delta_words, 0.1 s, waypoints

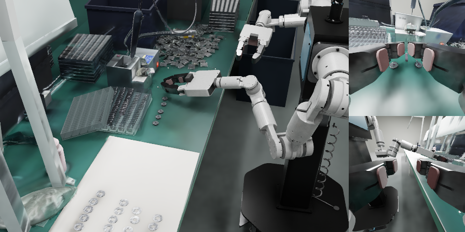R 359 1033 1943, -35 14 -92, -93 0 36, 69. L -52 1101 1810, -85 29 44, 43 -10 90, 18. Base. Camera 1165, 0 58 81, 100 0 0

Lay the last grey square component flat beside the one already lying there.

R right 0 tipleft 1 close 1 L right 1 down 4 away 1 tipaway 0 open 1 B500500500
